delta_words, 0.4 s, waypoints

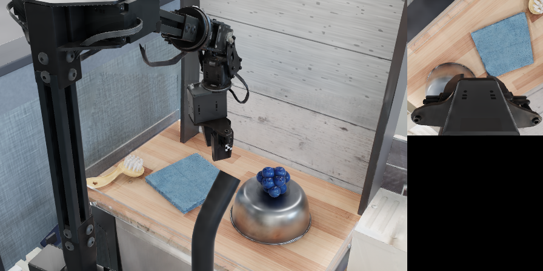R 20 408 592, 4 100 5, -31 -3 95, 28. Camera 522, 0 55 83, 100 0 0

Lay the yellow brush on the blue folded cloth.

R left 150 down 47 away 53 tipaway 3 ccw 10 tipleft 9 close 1
